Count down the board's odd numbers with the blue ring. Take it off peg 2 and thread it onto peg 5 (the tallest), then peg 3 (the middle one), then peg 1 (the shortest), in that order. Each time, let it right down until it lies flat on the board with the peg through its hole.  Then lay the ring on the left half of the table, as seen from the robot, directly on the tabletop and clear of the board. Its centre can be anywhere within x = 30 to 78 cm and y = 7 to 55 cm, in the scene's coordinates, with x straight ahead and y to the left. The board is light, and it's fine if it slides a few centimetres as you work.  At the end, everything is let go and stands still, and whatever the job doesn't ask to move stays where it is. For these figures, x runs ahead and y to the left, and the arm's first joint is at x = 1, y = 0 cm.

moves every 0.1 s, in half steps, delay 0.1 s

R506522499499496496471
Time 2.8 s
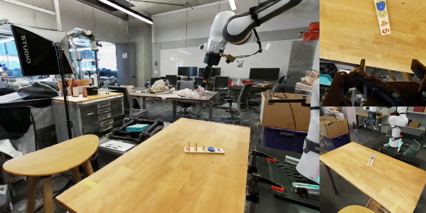C512 R561521459480597515465507406084e671435382

R511546498497490493471
R517572497495488491474
R519590497495488491484
R518596499495488491494
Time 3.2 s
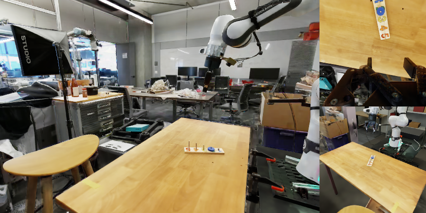C512 R564531458484598511470506405055e669435384

R518598499495488493500
R516596499497488493500
R516596499497488495500
R508568499498490498500
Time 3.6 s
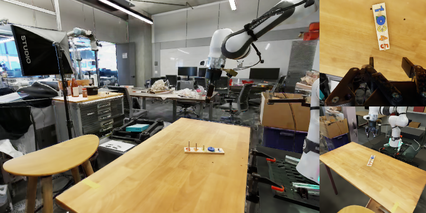C512 R567543457488599509474505404055e665435386

R510568500496490497500
R510572500497490495500
R512586498497488495500
R506568499496490497500
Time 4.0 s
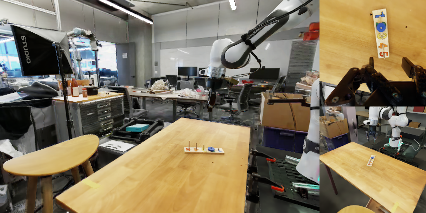C512 R571556456491599506479505402055e660435390

R506572499496490497500
R508576499497490495500
R510588500497490495500
R506568499496492497500
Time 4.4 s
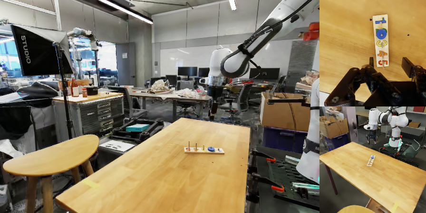C512 R573565456494600505483504401055e655435393

R504574501496492497500
R504578501496492497500
R506586501497490495500
R504570501496492497500
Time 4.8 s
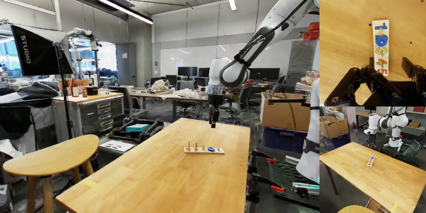C512 R575577455497600503488502401055e647436398

R500566502496492497500
R497558504496492497500
R497554506496492497500
R495548507498494498500
